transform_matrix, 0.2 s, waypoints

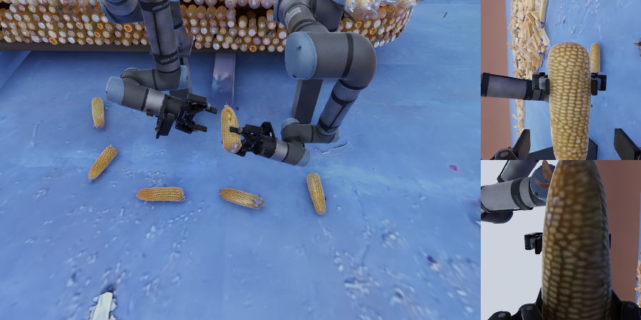R -456 61 368, -5 90 44, -2 44 -90, 62. L -418 115 395, 4 -90 -44, -2 44 -90, 88. Camera -1083 25 1047, 61 -1 -79, 0 -100 1
right matrix: 0.999 -0.018 -0.048 -0.456 0.051 0.436 0.898 0.061 0.005 -0.900 0.437 0.368; gripper: 0.062
left matrix: -0.999 -0.023 0.041 -0.418 -0.047 0.438 -0.898 0.115 0.003 -0.899 -0.439 0.395; gripper: 0.088

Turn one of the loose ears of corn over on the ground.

right matrix: 0.999 -0.019 -0.048 -0.456 0.052 0.438 0.897 0.061 0.004 -0.899 0.439 0.368; gripper: 0.021
left matrix: -0.999 -0.025 0.042 -0.417 -0.048 0.437 -0.898 0.113 0.004 -0.899 -0.438 0.394
